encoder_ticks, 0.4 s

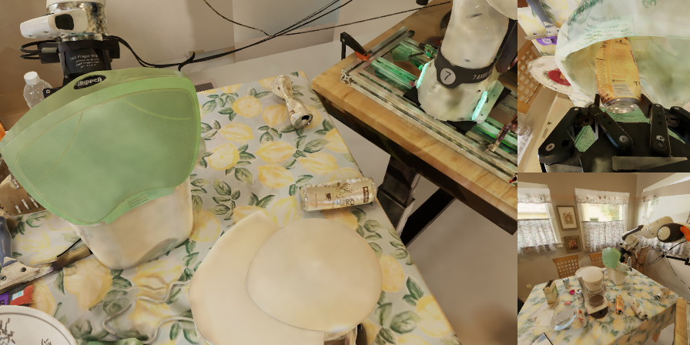R joints -35 44 5 -71 42 112 -117, 724 -259 262, 37 56 -74, -91 40 -15, 66. Camera 878 303 823, -42 -47 -78, -74 68 0
1653,2552,2108,1235,2521,3326,714,66

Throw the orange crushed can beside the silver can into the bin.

1687,2681,2102,1348,2467,3359,765,65
